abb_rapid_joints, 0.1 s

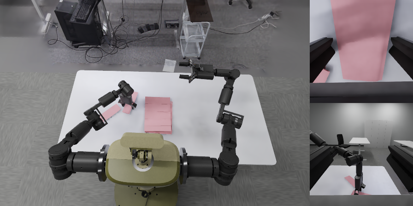R joints -32 72 97 -51 102 106 -70, 541 -178 506, 0 100 4, 100 0 4, 76. L joints -141 -101 147 -46 -37 87 -31, 528 177 3, -1 -1 -100, -27 -96 2, 75. Camera -142 -41 1379, 46 0 -89, 4 -100 2
T_ROB_R: MoveAbsJ [-31.9,72.1,97.4,-50.6,102.2,106.0,-70.2], vmax, fine, tool0;
T_ROB_R: g_MoveTo 76.5;
T_ROB_L: MoveAbsJ [-140.9,-100.9,147.2,-46.3,-36.9,86.6,-30.7], vmax, fine, tool0;
T_ROB_L: g_MoveTo 75.1;

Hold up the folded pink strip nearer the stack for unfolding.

T_ROB_R: g_MoveTo 77.4;
T_ROB_L: MoveAbsJ [-140.7,-100.8,147.2,-46.2,-36.9,86.2,-30.6], vmax, fine, tool0;
T_ROB_L: g_MoveTo 77.3;
